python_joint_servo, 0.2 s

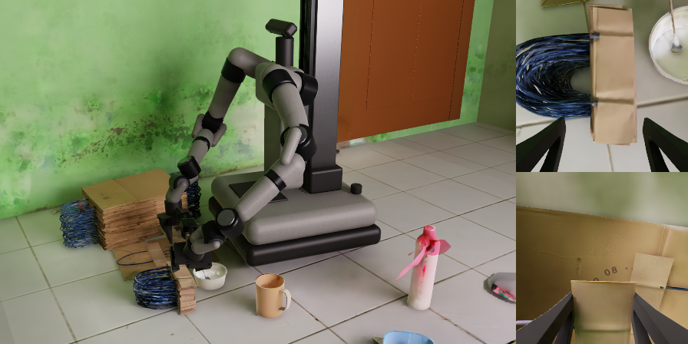R joints -22 16 -63 -92 -41 47 -66, 425 41 81, -3 15 -99, 98 18 0, 43. L joints -20 61 -36 -71 3 -28 -54, 462 323 130, 15 -56 -81, -99 -2 -17, 64. Torso joints 11. Base. Camera 744 1681 921, -33 -88 -34, -94 35 0
right.servo_j([-0.383, 0.282, -1.094, -1.600, -0.721, 0.814, -1.143])
right.gripper.move(0.043)
left.servo_j([-0.356, 1.056, -0.633, -1.245, 0.052, -0.493, -0.934])
left.gripper.move(0.064)
torso.move(0.011)
base.move(0.000, 0.000, 0.000)

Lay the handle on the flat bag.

right.servo_j([-0.328, 0.251, -1.047, -1.539, -0.718, 0.814, -1.095])
right.gripper.move(0.039)
left.gripper.move(0.065)
base.move(0.000, 0.000, 0.001)
